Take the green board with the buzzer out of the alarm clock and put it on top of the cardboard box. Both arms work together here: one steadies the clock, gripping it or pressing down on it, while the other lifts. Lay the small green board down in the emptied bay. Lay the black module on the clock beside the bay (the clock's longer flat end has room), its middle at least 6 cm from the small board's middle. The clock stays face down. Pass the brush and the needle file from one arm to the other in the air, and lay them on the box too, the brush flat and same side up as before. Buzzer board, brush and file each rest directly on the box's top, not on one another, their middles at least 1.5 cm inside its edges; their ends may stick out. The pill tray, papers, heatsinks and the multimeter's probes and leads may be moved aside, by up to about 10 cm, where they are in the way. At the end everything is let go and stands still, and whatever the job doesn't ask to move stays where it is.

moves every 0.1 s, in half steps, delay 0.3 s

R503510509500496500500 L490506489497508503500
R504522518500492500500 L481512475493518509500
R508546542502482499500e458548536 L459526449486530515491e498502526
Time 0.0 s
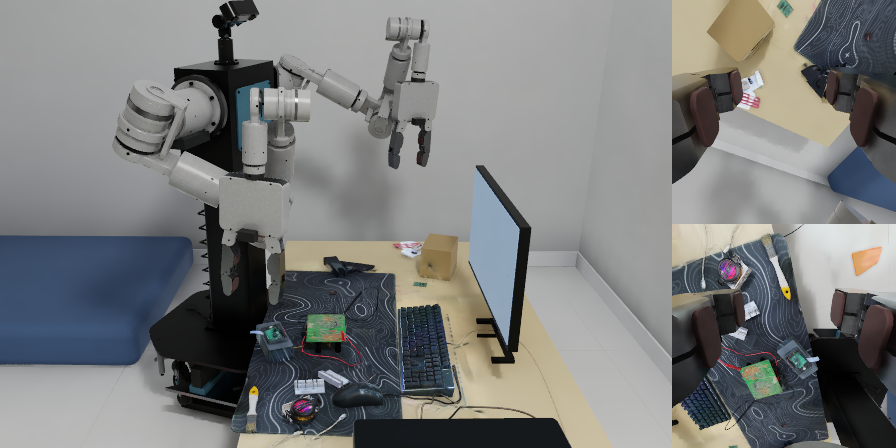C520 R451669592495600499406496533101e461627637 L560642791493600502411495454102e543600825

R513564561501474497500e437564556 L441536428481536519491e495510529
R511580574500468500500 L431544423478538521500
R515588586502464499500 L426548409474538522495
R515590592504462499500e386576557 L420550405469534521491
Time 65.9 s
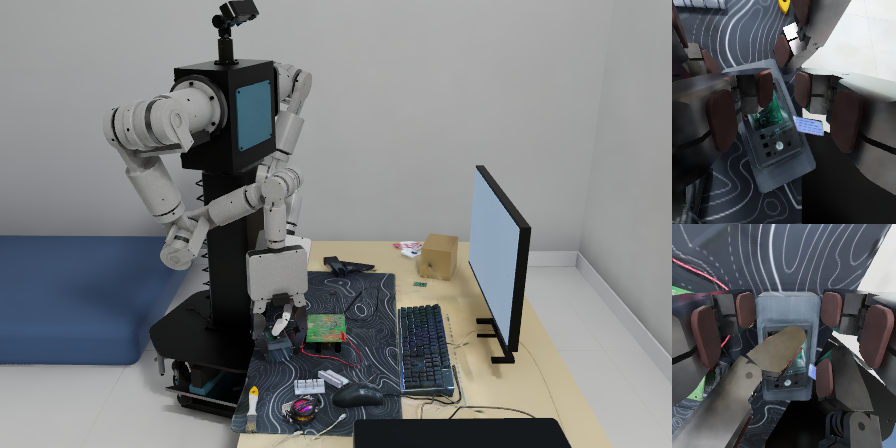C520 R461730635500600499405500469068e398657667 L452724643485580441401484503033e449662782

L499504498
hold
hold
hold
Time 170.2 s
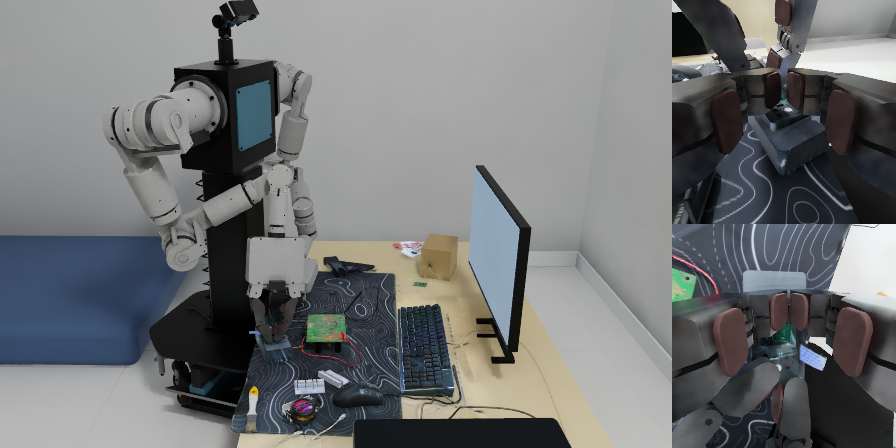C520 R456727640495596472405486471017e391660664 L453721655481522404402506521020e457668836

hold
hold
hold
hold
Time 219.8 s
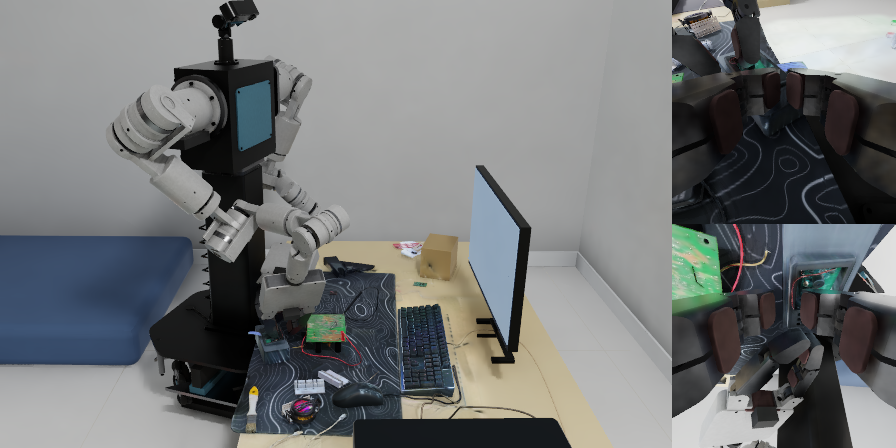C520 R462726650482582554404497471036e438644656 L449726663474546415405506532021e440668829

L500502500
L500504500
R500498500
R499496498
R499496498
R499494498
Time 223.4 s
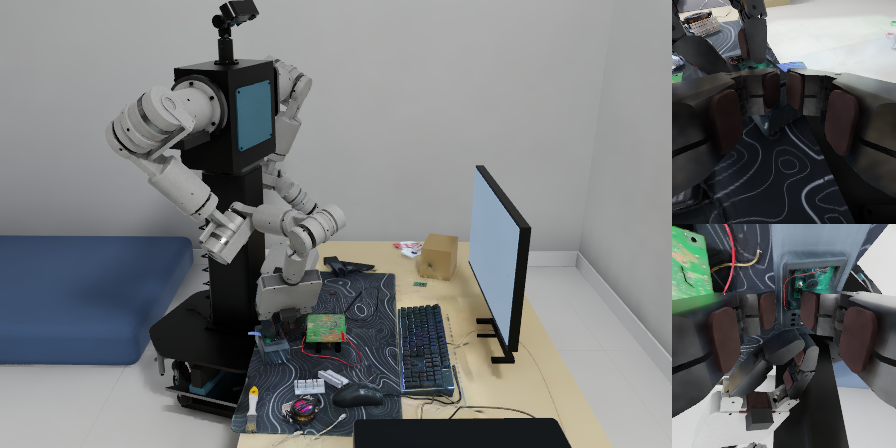C520 R460727649482583553404497471036e435646656 L449726663474546415405506532021e440668829

R501498497
R501498497502500499500
R501498496
R501496496503500501500
R503496497
R502496495503500501500
R501496497
R501498496
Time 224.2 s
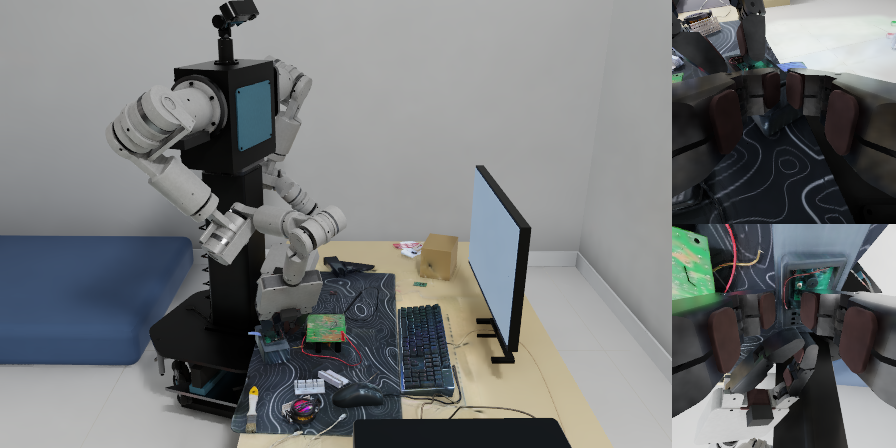C520 R460726649482582554404498471036e436646655 L449726663474546415405506532021e440668829

hold
hold
hold
hold
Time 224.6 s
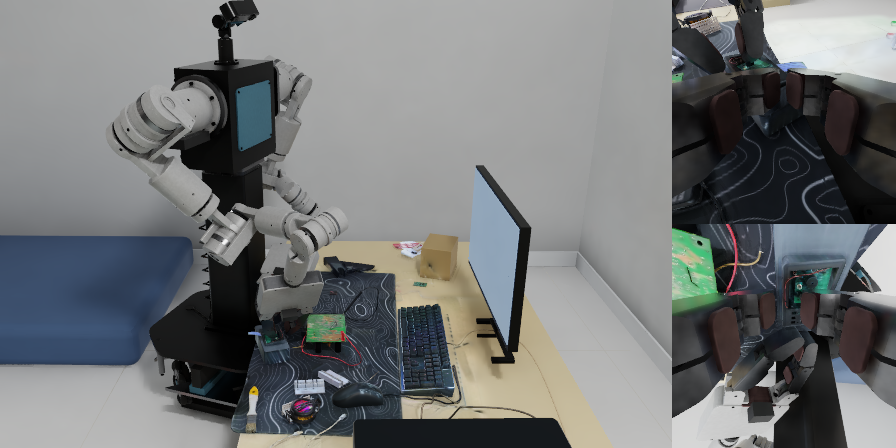C520 R460725648481581555404498471036e437646653 L449726663474546415405506532021e440668829

R502500499504500501500
R501500497507500502500
R501500496507500502500
R502498495507500502500
R502498493507500502500
R502500493507500502500e520490485
R501500496507500502500e520488485
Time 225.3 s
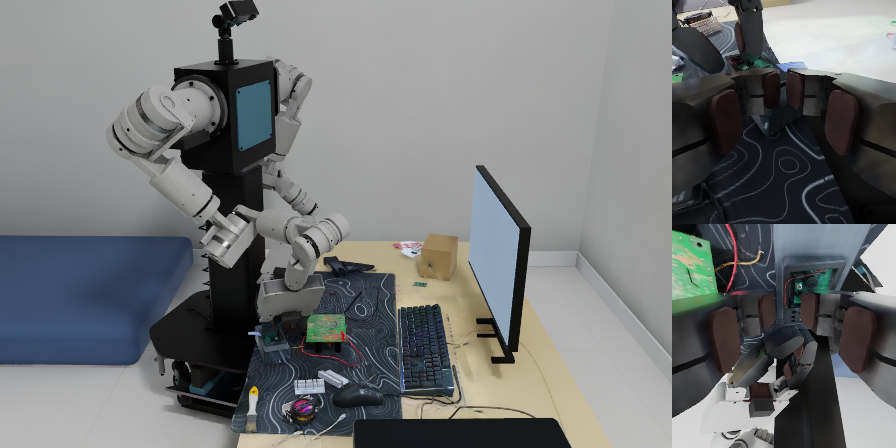C520 R461725648480578559404498471036e439646650 L449726663474546415405506532021e441668829

R503498497507500502500
R502500495507500502500
R502500495507500502500
R502500493505500502500
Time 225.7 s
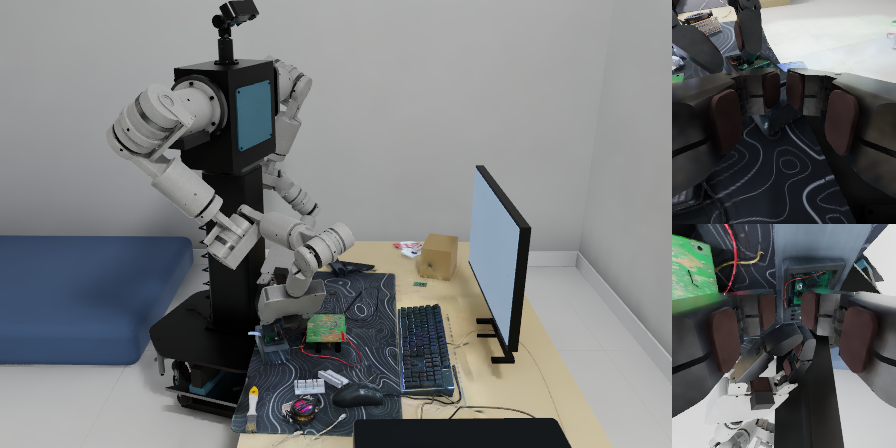C520 R461725647479574563404498471036e442644646 L449726663474546415405506532021e441668829

R500500494505500502500e516488484
Re514490493
hold
hold
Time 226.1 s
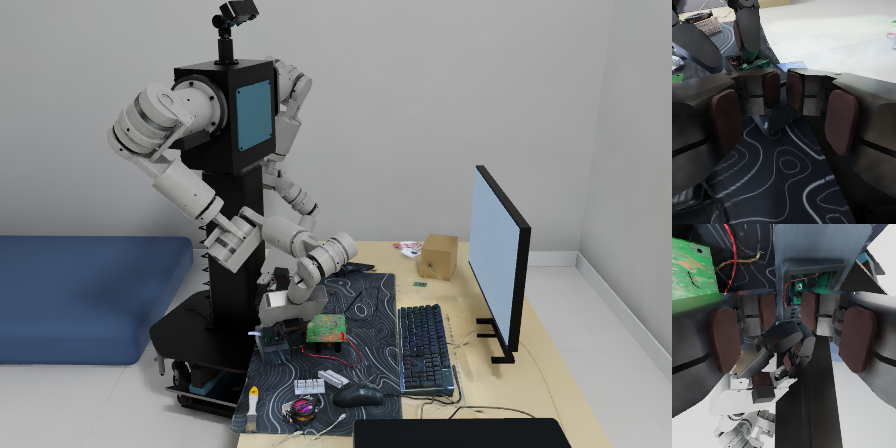C520 R461725647477571567404497471036e444644641 L449726663474546415405506532021e441668829

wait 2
R502500499502498499500
R502500499504498501500
R501500497507500502500
R501500496507500502500
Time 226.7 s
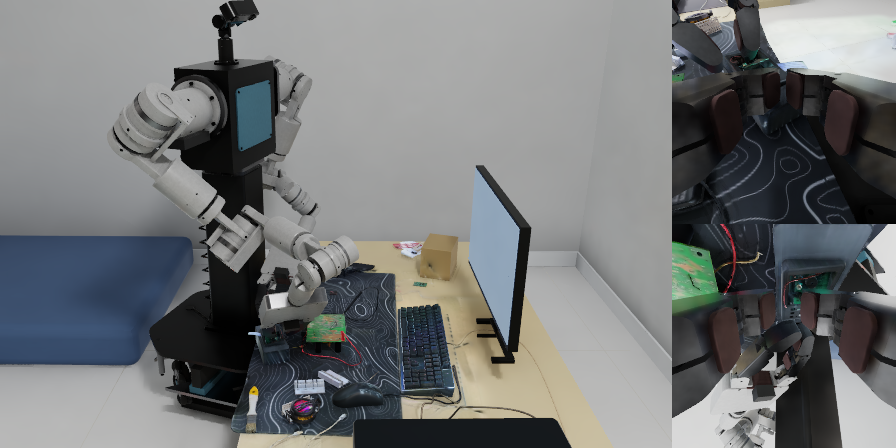C520 R461725646477570568404497471036e445643640 L449726663474546415405506532021e441668829

R501500496
R501500497504500501500e512490487
R501500497505500502500e516488484
R504498499507500502500
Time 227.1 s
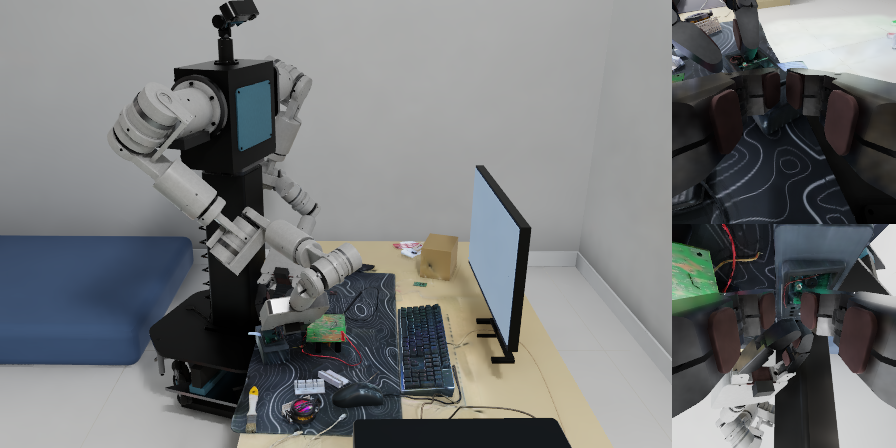C520 R461724646476567571405497470036e446643636 L449726663474546415405506532021e441668829

R501500497507500502500
hold
R501500497504500501500
R501500497507500502500
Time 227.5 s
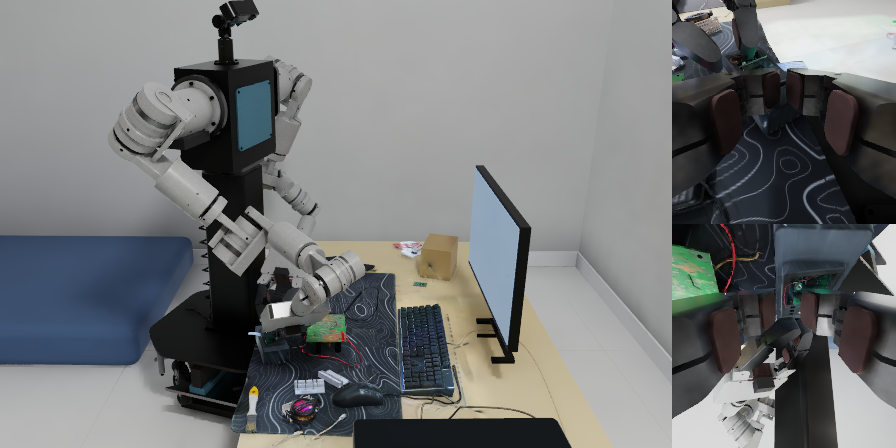C520 R461724646475563573405497470036e448641633 L449726663474546415405506532021e441668829

R501500497505500502500e512488481
R501500497504500501500e513488489
hold
hold
